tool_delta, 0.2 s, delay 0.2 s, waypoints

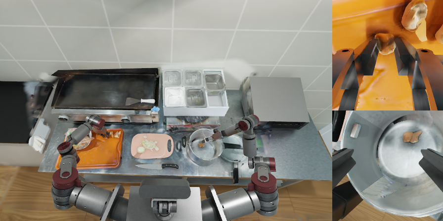R 302 1180 519, -37 92 14, 90 31 31, 80. L -496 1378 645, 2 100 9, 99 0 -14, 21. Camera 1399, 1 83 55, 100 -1 0

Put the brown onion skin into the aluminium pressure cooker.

R500500500500499500501 L500502448500501501492
